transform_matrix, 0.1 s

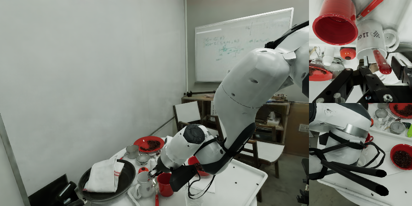R 746 92 162, 60 -13 -79, 24 97 2, 40. Camera 396 561 647, 55 -80 -24, -83 -55 -6
matrix: -0.761 0.239 0.603 0.746 0.201 0.971 -0.132 0.092 -0.617 0.021 -0.787 0.162; gripper: 0.040

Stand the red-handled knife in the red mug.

matrix: -0.768 0.222 0.601 0.748 0.173 0.975 -0.139 0.094 -0.617 -0.003 -0.787 0.159
